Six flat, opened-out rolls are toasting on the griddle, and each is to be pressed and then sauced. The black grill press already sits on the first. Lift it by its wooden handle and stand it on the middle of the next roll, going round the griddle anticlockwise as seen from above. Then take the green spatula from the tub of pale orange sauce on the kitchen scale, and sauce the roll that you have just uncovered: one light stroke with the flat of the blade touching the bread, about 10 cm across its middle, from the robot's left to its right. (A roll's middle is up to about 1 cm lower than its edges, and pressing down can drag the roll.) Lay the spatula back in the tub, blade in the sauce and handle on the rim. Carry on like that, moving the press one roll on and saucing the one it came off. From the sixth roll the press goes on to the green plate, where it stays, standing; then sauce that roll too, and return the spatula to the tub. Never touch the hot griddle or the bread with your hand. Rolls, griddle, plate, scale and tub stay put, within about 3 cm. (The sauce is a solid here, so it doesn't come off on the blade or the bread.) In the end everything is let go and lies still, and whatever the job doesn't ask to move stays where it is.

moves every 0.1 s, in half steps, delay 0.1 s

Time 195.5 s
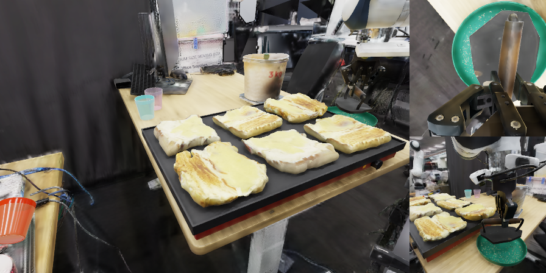C529 R626571450505600506402503522022e613440348

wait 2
R503518496
R505534497
R504546499
R507554505
R508556512
R509554516505500497490
R509552518505500497490
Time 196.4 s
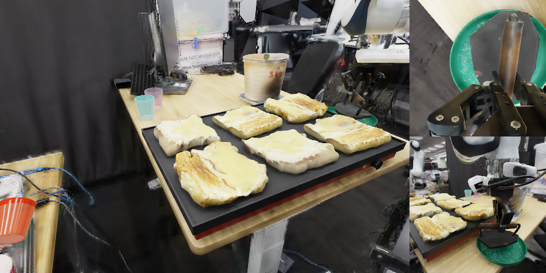C529 R626576447503600504402502522022e613441350

R509548518507500497490
R509540518507502495490
R509534518505502495490
R509532518505500495490
R509536518505500495490
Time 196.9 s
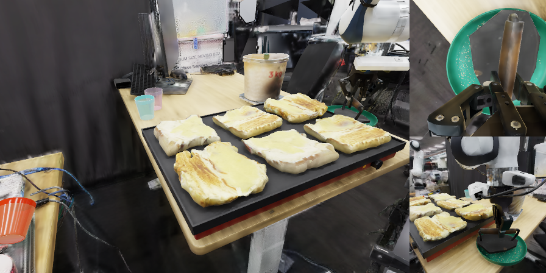C529 R626581447503600504402502521022e612444352

R509540518505502495490
R509542516505502495490
R509540516505502495490
R507538515
R508536514
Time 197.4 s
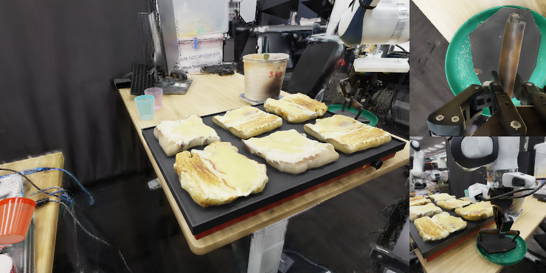C529 R626582448502600505402501522022e612444353

R508534512
R508534512
R508534512
R507532509
R505528505
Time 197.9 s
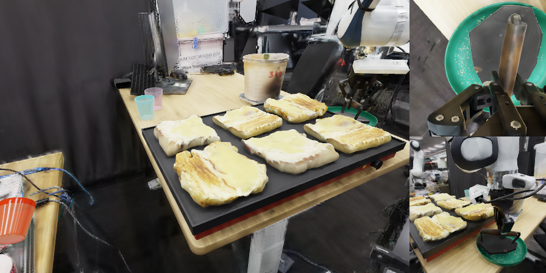C529 R626583449503600507403501522022e612445354

R505528505
R505510505
R505492505
R506490511
R509486516
R511488520
R510488522
R511492518
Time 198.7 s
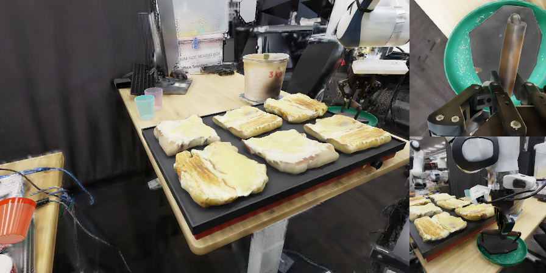C529 R626583450503600507402502522022e612445354

R512494514
R511500508
R510504504
R508510499
R507514497
R507520495
R507524493
R507524493
R507524493
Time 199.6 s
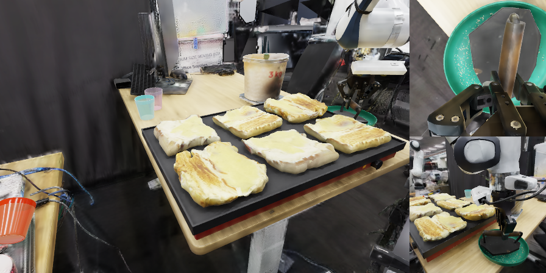C529 R627584451504600507402502522022e611446355

R507524493
R507524493
R507522493
R505518493
R505518493
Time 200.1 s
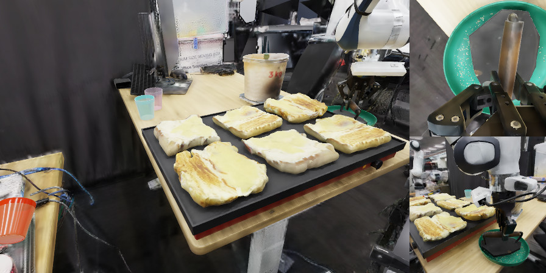C529 R627584451504600508403502522022e611446355

R505518493
R505510493496500499540
R506504491496500499540
R506502491496500499540
R503498492498500500531
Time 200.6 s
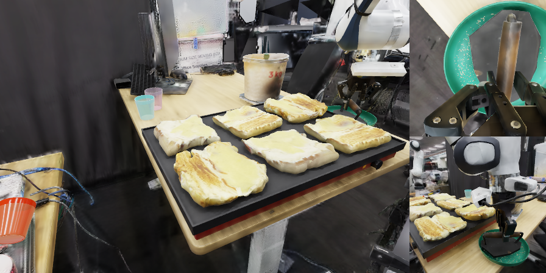C529 R627585451504600507403502522041e611446355

R503470494498500500521
R503444494498500500512
R478404500
R453370500
R414352504498500498500
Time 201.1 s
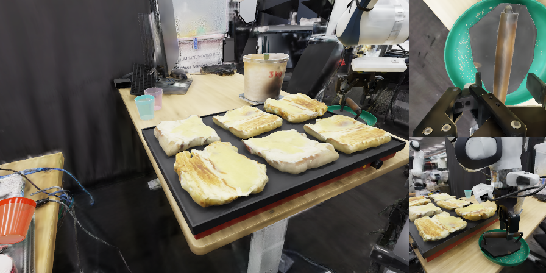C529 R625577454504599509402501522063e611444352

R387348507500500498500
R373356509501502496500
R372368511501504496500
R376378515501504494500
R377384519501504492500
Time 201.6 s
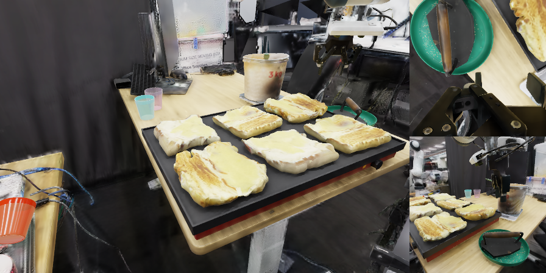C529 R598551460501599515402498520063e609438343

R376392525503506492500
R373396529503506492500
R369406532504506490500
R365416540504506489500
R367444544504506489500
